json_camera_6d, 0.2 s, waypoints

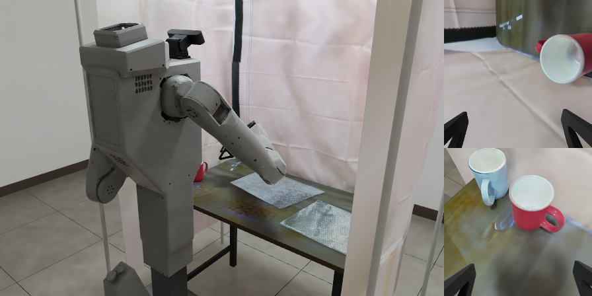R -1 33 2026, -76 59 28, 8 -34 94, 89. L -186 -30 2013, 52 35 78, -37 91 -17, 89. Camera 885, 0 -94 -34
{"right": {"position": [-0.001, 0.033, 2.026], "rotation": [-0.647, -0.733, -0.211, 0.080, -0.340, 0.937], "gripper": 0.089}, "left": {"position": [-0.186, -0.030, 2.013], "rotation": [0.771, 0.202, -0.604, -0.372, 0.913, -0.169], "gripper": 0.089}}

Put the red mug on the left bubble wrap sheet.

{"right": {"position": [-0.047, 0.025, 2.063], "rotation": [-0.671, -0.637, -0.379, -0.200, -0.337, 0.920], "gripper": 0.089}, "left": {"position": [-0.186, -0.030, 2.013], "rotation": [0.771, 0.202, -0.604, -0.372, 0.913, -0.169], "gripper": 0.089}}
